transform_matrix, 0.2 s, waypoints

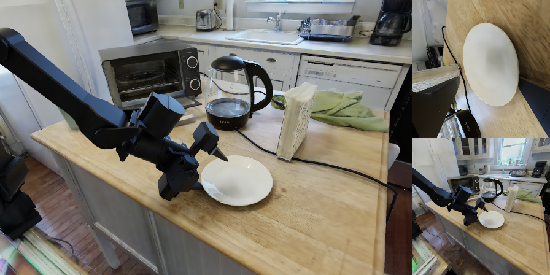R 282 -332 49, 54 -56 -62, -44 45 -78, 86. Camera -66 -533 408, 71 44 -55, 50 -86 -3
matrix: -0.715 -0.438 0.545 0.282 -0.699 0.445 -0.559 -0.332 0.003 -0.781 -0.625 0.049; gripper: 0.086

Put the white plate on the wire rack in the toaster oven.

matrix: -0.718 -0.437 0.541 0.284 -0.696 0.445 -0.564 -0.335 0.006 -0.782 -0.624 0.048
